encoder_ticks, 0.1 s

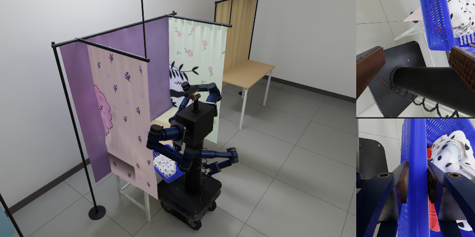R joints -17 85 -91 107 33 -102, 44 122 94, -44 59 -68, 18 80 57, 17. L joints -6 -114 46 124 -113 -20, -249 197 112, 73 20 -66, 68 -33 65, 75. Camera -1039 1511 1625, 51 -66 -55, -79 -61 0
1853,3012,1011,3262,2424,889,17,1976,750,2569,3463,768,1821,75

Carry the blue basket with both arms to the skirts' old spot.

1853,3012,1011,3262,2424,889,0,1977,741,2588,3467,767,1819,75
